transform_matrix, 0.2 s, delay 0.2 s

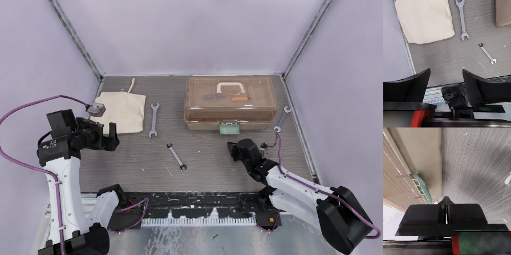R 254 -180 61, 79 7 -62, -61 -8 -79, 0. L 208 335 218, 65 -12 -75, -18 -98 0, 90. Camera -112 -5 864, 49 1 -87, 0 -100 -1
right matrix: 0.103 -0.610 0.785 0.254 -0.994 -0.079 0.069 -0.180 0.020 -0.788 -0.615 0.061; gripper: 0.000
left matrix: 0.735 -0.179 0.654 0.208 -0.136 -0.984 -0.116 0.335 0.664 -0.004 -0.748 0.218; gripper: 0.090

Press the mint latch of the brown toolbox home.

right matrix: 0.093 -0.579 0.810 0.261 -0.996 -0.048 0.080 -0.177 -0.008 -0.814 -0.581 0.073
